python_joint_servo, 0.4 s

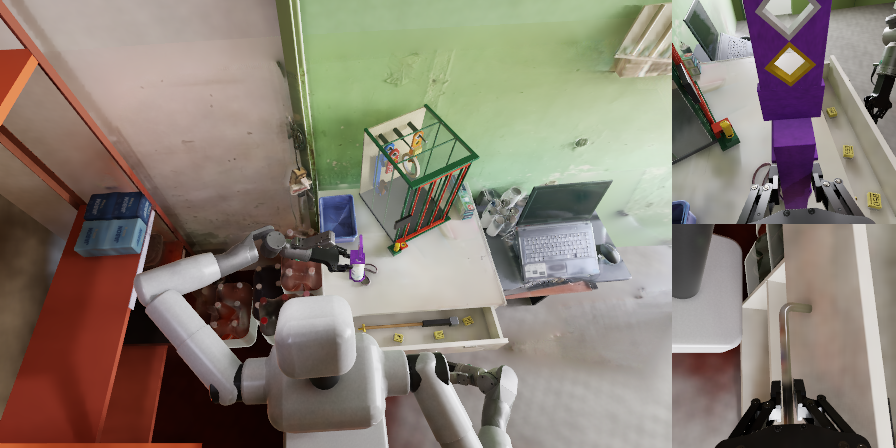R joints -71 22 43 -113 -20 -52 51, 93 -330 -82, 37 58 -72, 88 2 47, 12. L joints -112 40 118 -106 -89 4 -33, 361 -79 200, -6 -91 -42, -100 7 -1, 30. Camera -133 -25 1241, 52 -1 -85, -5 -100 -1
right.servo_j([-1.240, 0.389, 0.746, -1.968, -0.347, -0.916, 0.886])
right.gripper.move(0.012)
left.servo_j([-1.952, 0.706, 2.066, -1.858, -1.550, 0.064, -0.576])
left.gripper.move(0.030)

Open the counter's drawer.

right.servo_j([-1.274, 0.346, 0.765, -1.961, -0.368, -0.974, 0.872])
right.gripper.move(0.000)
left.gripper.move(0.000)
